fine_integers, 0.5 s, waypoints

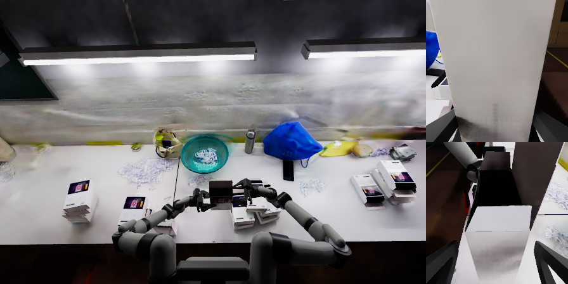R 392 -94 311, 1 96 -27, 100 -1 -1, 75. L 391 3 245, 0 -100 1, -100 0 0, 48. Camera -90 -18 1289, 65 2 -76, 0 -100 -3
39212,-9387,31076,-14251,-13935,-10673,7464,39050,328,24521,11998,-12054,12112,4810

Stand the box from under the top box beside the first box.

39149,-6903,30716,-14152,-13876,-10703,3758,39050,328,24520,11998,-12047,12112,3735
